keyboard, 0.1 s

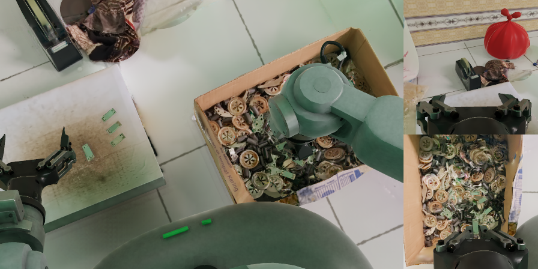R 146 1113 210, -1 100 -1, 44 0 -90, 10. L -276 1034 214, -9 61 79, 99 -1 13, 97. Camera 1272, 0 98 20, 100 0 0

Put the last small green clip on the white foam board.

R> a29 f1 s1 q2 x9
